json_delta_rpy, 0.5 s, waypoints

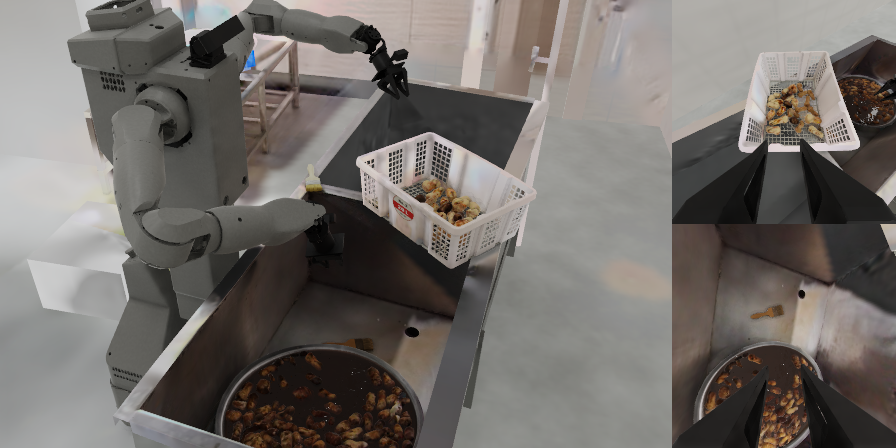R 480 -97 30, 18 36 -92, 96 16 25, 37. L 511 447 313, 66 -43 -61, -55 -84 -1, 39. Camera 968 -1457 1149, -28 78 -56, 94 34 0

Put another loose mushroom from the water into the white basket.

{"right": {"position": {"x": -50.5, "y": -136.6, "z": -143.7}, "rotation": {"roll": -8.2, "pitch": 8.4, "yaw": 19.5}, "grip": 0.42}, "left": {"position": {"x": 0.0, "y": 0.0, "z": -0.1}, "grip": 0.45}}
